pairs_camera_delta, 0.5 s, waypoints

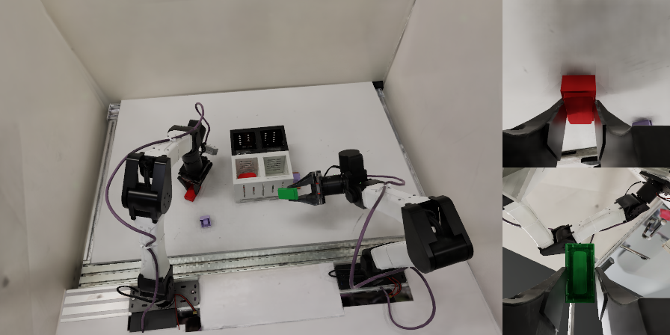R 117 72 884, -97 14 19, 16 98 9, 31. L -202 72 1072, 1 56 83, 92 32 -23, 31. Camera 966, -2 -53 -85

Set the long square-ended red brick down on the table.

R: position x=+0 y=+0 z=+0 rotation rx=+0.0 ry=-0.1 rz=+0.0 grip=-11 | L: position x=+0 y=-5 z=-8 grip=+17
